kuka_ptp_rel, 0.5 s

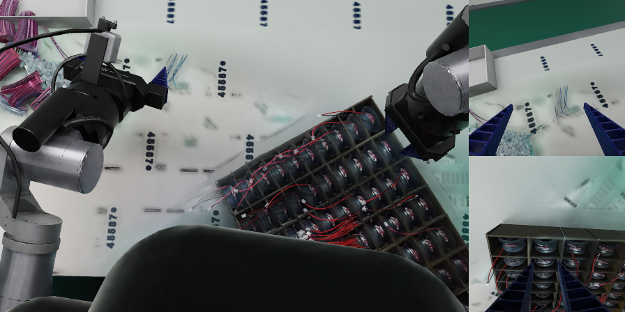R joints -40 -41 25 -92 -52 101 -9, 366 -246 100, -1 -2 -100, -74 -67 2, 36. L joints 3 9 0 -118 14 54 97, 437 216 116, 79 -14 -60, -17 -98 0, 103. Camera 142 -1 895, 20 3 -98, 15 -99 0

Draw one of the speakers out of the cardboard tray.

R: PTP_REL {A1 -1.44, A2 -0.36, A3 7.13, A4 6.20, A5 -0.98, A6 -7.82, A7 0.44}
R: GRIP(34.4)
